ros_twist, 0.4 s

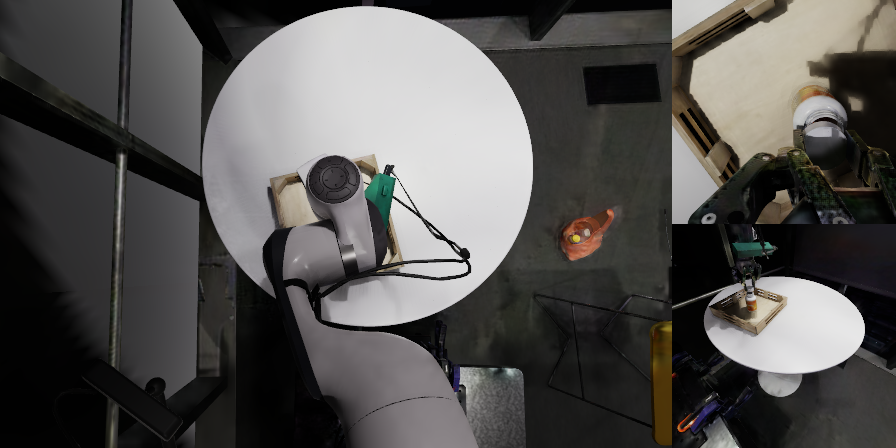R 577 163 124, 0 0 -100, -97 24 0, 38. Camera 453 158 910, 14 0 -99, 1 -100 0

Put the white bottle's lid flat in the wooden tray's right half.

twist: {linear: {x: -0.001, y: 0.000, z: -0.001}, angular: {x: 0.00, y: 0.00, z: 0.00}}
gripper: {position: 0.000}
